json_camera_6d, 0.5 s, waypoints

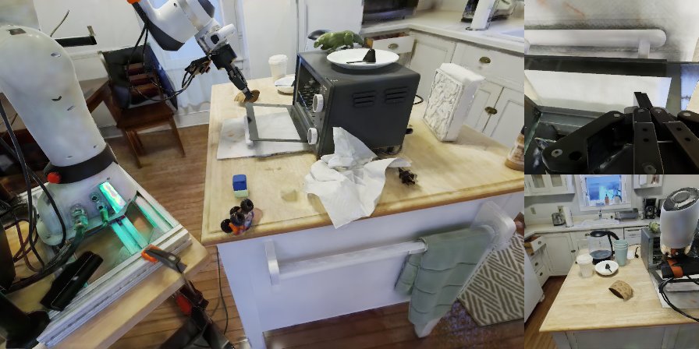R -44 -266 852, 56 76 33, 4 -42 91, 0. Camera 404, -9 -79 -60
{"arm": {"position": [-0.044, -0.266, 0.852], "rotation": [-0.827, 0.495, 0.265, 0.041, -0.418, 0.908], "gripper": 0.000}}

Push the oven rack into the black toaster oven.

{"arm": {"position": [0.066, -0.218, 0.804], "rotation": [-0.830, 0.492, 0.262, 0.034, -0.425, 0.905], "gripper": 0.000}}
